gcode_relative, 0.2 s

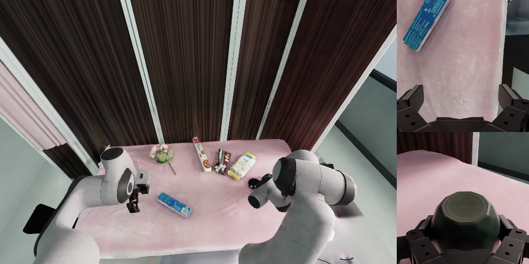R 485 -538 39, 55 -73 -42, -80 -60 1, 70. L 320 245 294, -5 -1 -100, -100 1 5, 85. Camera -49 -7 1075, 70 -5 -71, -9 -100 -2

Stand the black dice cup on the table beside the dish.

T1 G91 G1 X-0.1 Y0.3 Z-0.3 A0.0 B-0.1 C0.2 S84.6
